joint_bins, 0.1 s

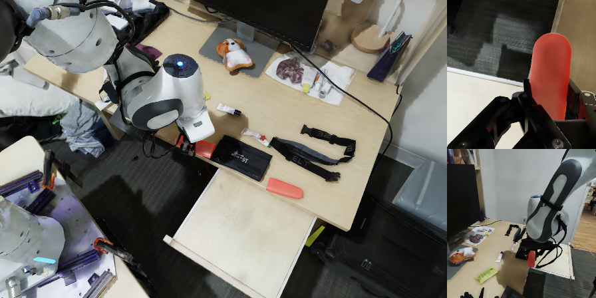R joints 8 22 -11 -141 11 163 48, 469 -45 72, -1 -1 -100, 86 50 -1, 41. Camera 231 -433 931, 30 34 -89, 74 -67 0

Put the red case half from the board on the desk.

133 131 128 131 130 127 139 3
